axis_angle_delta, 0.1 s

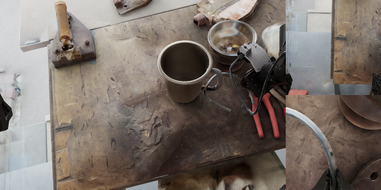R 353 -298 48, 42 27 -87, 42 -90 -8, 8. L 273 286 312, 49 -1 -87, 1 -100 2, 94. Camera 2 -2 712, 51 -1 -86, -21 -97 -12

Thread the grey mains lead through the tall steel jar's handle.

right position: -0.7 1.7 -1.8; rotation: 0.91 -0.11 0.40 7.5; gripper: 0.1
left position: 0.0 0.0 0.0
